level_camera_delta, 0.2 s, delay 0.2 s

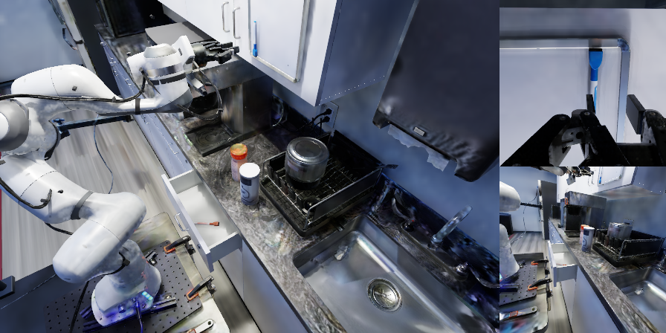R -58 369 934, 83 3 56, -56 0 83, 37. Camera 1127, 0 71 70, 100 0 0

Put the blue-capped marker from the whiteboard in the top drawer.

R506499498501502497501
